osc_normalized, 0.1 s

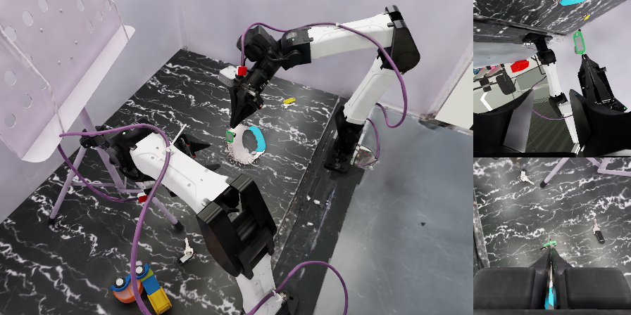R 281 -65 216, 25 82 -51, 96 -28 2, 2. L 271 80 239, -21 -70 -68, 77 -55 33, 54. Camera -4 472 844, 28 -55 -79, -89 -45 0

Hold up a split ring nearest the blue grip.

[0.024, -0.091, -0.003, -0.012, 0.004, -0.074, 1.00, -0.004, -0.022, -0.001, 0.011, -0.088, -0.057, -0.17]
